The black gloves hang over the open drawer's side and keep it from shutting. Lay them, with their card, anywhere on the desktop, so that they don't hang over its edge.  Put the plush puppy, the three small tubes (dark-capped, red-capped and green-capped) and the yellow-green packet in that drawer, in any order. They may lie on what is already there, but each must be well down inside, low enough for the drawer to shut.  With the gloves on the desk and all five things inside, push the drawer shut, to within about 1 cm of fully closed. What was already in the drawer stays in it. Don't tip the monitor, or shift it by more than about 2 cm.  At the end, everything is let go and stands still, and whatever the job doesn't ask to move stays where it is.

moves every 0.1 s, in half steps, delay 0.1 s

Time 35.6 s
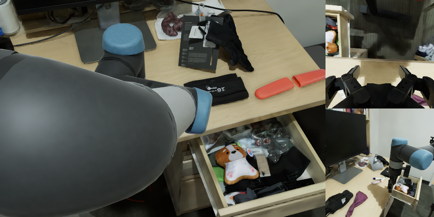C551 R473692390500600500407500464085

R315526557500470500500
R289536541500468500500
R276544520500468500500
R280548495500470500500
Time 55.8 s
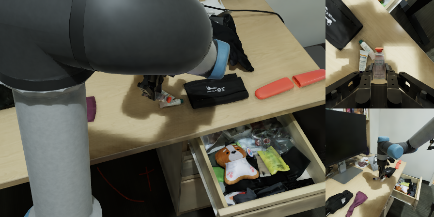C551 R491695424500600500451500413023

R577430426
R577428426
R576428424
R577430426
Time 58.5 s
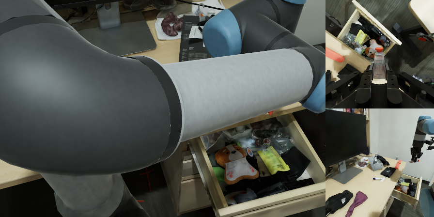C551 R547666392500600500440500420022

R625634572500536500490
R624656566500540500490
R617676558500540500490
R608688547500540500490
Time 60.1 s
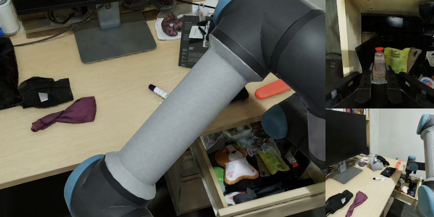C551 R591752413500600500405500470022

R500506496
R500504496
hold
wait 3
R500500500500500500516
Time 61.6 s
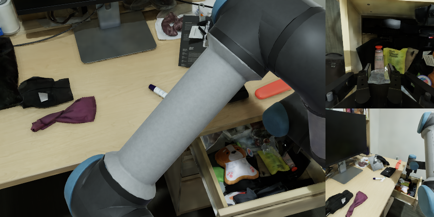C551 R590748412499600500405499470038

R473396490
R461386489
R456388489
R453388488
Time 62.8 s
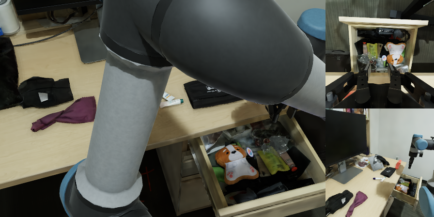C551 R571695405499600500404500470038

R498496504
R498496504
R498496504
R499496503
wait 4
R487500513500496500500
R446502546500486500500
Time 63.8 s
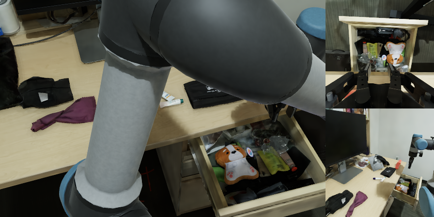C551 R570695405500600500405500470038

R388506589500472500500
R327510620500458500500
R280514627500450500500
R251516617500446500500
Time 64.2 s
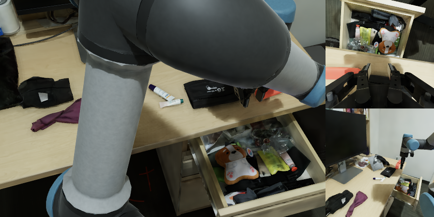C551 R548695421500600500412500453038

R243516596499448498500
R260514567499452498500
R303512541500462500500
R371510519498476501500
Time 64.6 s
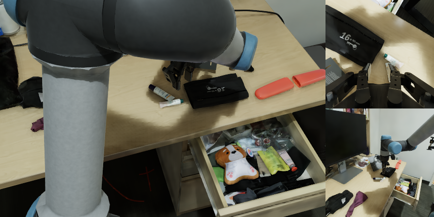C551 R503697437500600500431500427038

R444508508498490501500
R487504501
R502504499
R502504499
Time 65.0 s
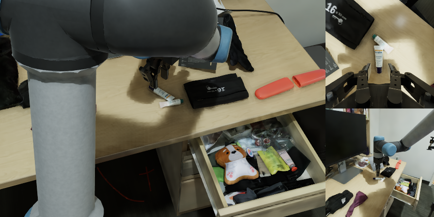C551 R492698439500600500437500422038

R502504499
R502504499
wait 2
R500510500500496500500
R500518500500494500500
R502522499500492500500
R502520499500492500500
R501518497500494500500
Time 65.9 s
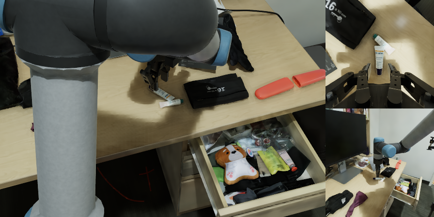C551 R492701439500600500440500420038

R499518498
R501516497
R499514498
R501514497
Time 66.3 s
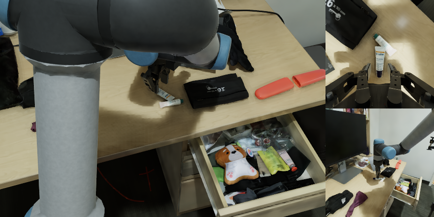C551 R492703439500600500441500419038

R499512498
R498512497
R498510497
R498510497
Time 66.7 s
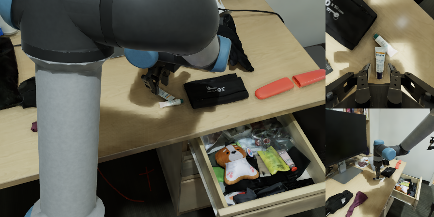C551 R492705439500600500441500419038

R499510498
R499508498
R499508498
R498508497
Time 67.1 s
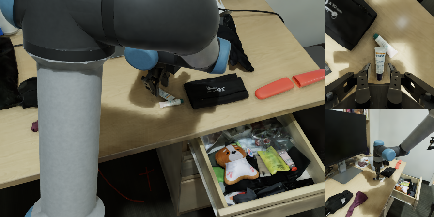C551 R492706439500600500441500419038

R498508497
R498508497
R499508498
R499508498
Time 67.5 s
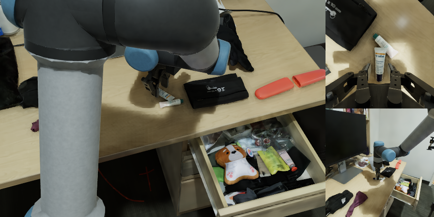C551 R492707439500600500441500419038

R499508498
R499508498
R498508497
R498506497
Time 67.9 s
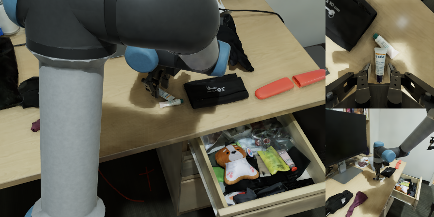C551 R492708439500600500441500419038

R498504497
hold
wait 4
R500500500500500500462
R500498500500500500462
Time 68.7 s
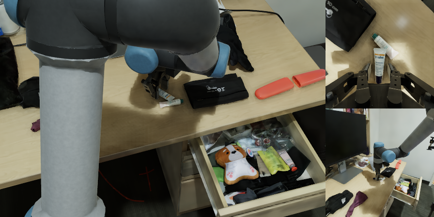C551 R492709439500600500441500419038

R500498500500500500463
R500498500500500500478
R500498500500500500486
R500498500500500500486
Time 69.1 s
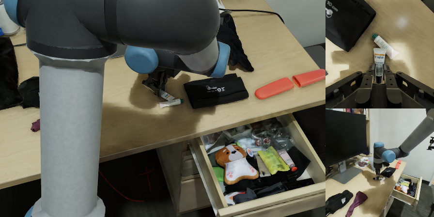C551 R492709439500600500441500419014

R500486500500500500486
R500472500
R511450491
R523438484
R553428461
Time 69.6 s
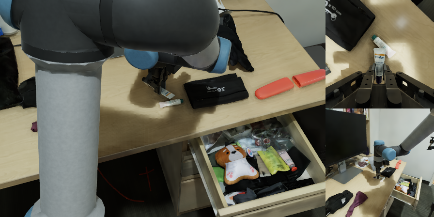C551 R493704438500600499441499419014

R574428444
R589428430
R589428430
R588428429
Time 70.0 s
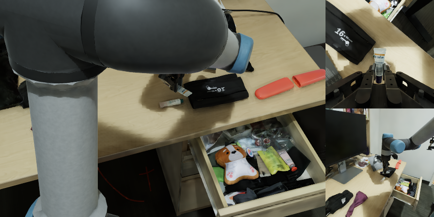C551 R505691428500600500441500419014

R588426429
R588428429
R589428430
R588428429
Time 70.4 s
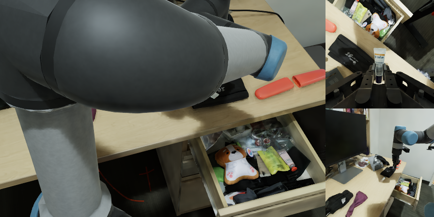C551 R521679415500600500441500419014

R588428429
R588428429
R589428430
R589426430
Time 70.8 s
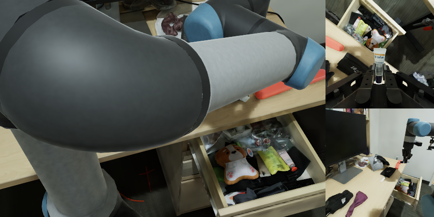C551 R536667402500600499441499419014

R589424430
R558450456
R526476482
R503496501
